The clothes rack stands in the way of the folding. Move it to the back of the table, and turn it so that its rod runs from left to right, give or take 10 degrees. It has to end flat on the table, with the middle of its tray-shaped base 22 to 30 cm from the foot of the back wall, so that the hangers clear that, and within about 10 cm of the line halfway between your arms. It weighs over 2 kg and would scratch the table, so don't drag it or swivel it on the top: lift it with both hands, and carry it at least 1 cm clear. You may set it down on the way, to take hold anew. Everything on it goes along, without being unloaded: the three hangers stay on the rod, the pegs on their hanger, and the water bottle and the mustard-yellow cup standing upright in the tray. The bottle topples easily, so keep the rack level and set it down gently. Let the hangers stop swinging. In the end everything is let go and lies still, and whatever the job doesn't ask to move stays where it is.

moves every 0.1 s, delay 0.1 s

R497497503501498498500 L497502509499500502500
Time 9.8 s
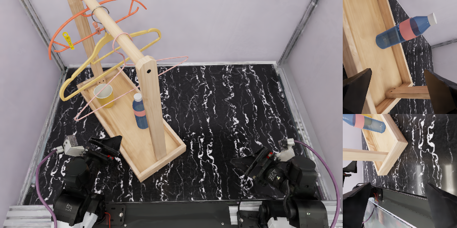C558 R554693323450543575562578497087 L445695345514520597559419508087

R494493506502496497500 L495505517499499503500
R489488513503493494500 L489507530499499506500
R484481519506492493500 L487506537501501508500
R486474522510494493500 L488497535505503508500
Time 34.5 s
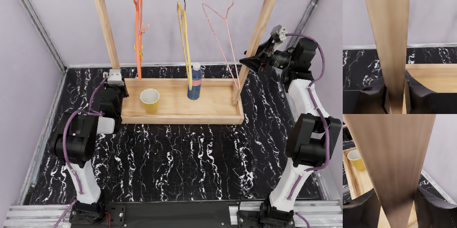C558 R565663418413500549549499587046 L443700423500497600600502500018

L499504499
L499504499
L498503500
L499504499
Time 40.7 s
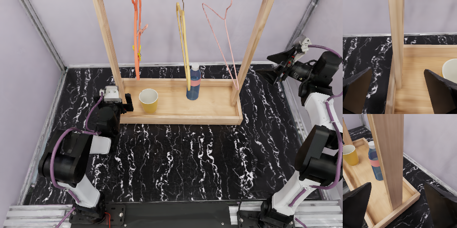C558 R581663408422501563563500578085 L441701403497498600600503503086

done
